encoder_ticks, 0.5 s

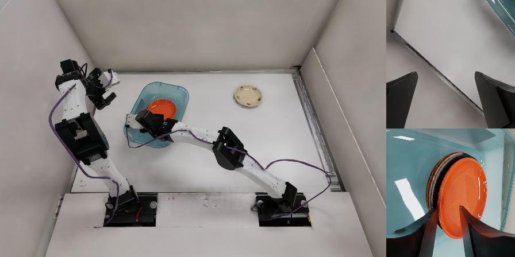R joints 63 151 135 -23 26 -41, 378 232 70, 68 41 -61, 70 -14 70, 33. L joints 25 108 100 -52 30 79, 442 451 184, 59 -28 -76, -75 -54 -39, 85. Camera -167 45 906, 51 1 -86, 0 -100 -1
2765,3771,3581,1787,2345,1580,33,2330,3277,3183,1453,2394,2943,85

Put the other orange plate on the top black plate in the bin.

2756,3576,3400,1774,2320,1579,28,2330,3277,3183,1453,2394,2943,86
